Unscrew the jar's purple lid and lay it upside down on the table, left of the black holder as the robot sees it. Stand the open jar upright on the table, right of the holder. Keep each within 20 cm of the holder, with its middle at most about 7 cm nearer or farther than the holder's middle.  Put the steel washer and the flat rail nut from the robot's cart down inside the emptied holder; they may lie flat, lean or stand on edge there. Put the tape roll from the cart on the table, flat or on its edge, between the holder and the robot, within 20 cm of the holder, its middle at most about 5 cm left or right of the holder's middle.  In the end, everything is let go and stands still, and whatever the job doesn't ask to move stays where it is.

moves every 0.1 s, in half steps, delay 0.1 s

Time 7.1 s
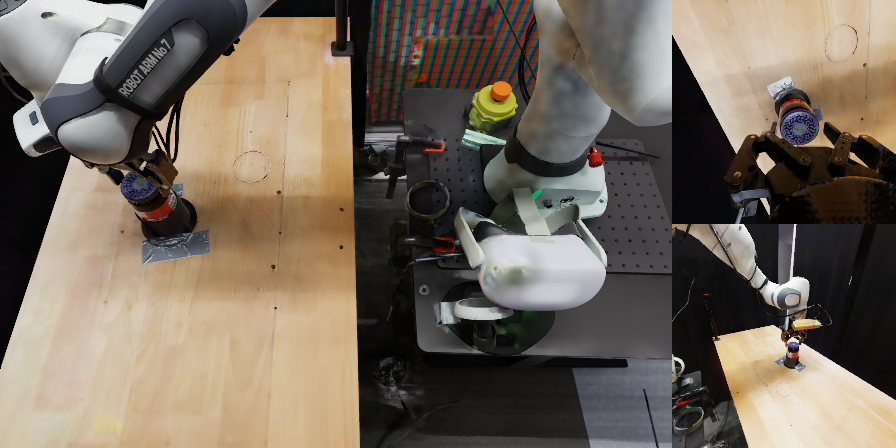C563 R421658346500600499597500475084e530541347

hold
hold
hold
R499500496485502503500
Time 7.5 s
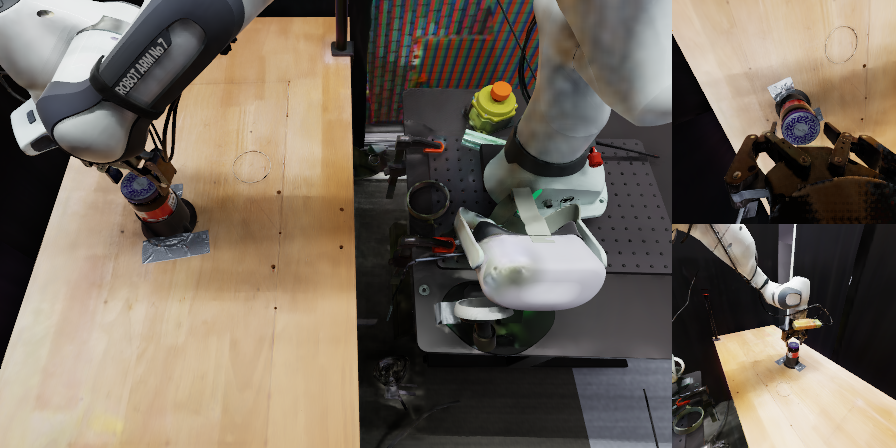C563 R421658346500600500597499475084e529541348

R500500493470502510500
R498498491453502514500
R501496494445500516500
R508492494441500518500
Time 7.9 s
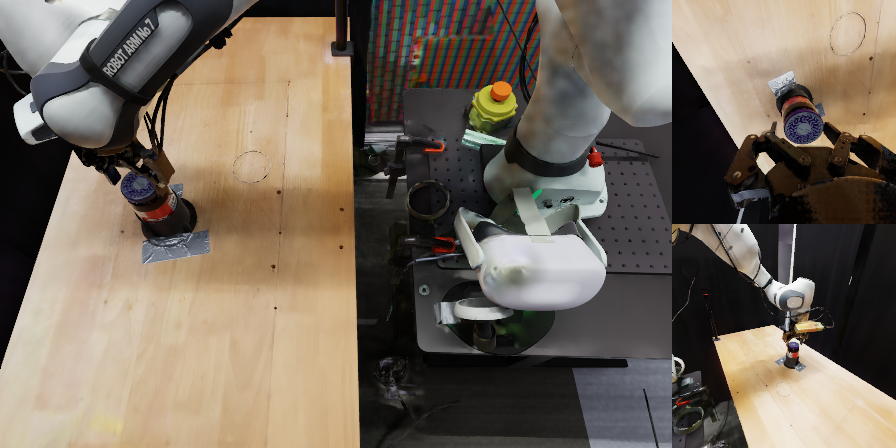C563 R419659346498599484597498474084e529542352

R510486490441500521500
R512480486441502521500
R514478482444502522500
R515478484444502522500
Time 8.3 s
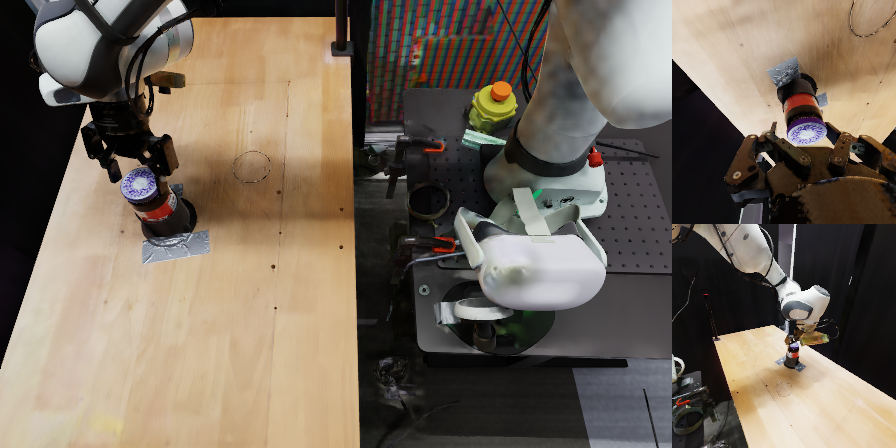C563 R418659346490589456597498474084e528542361

R515476484443502520500
R515478487441502518500
R513482488441502518500
R509488488444502519500
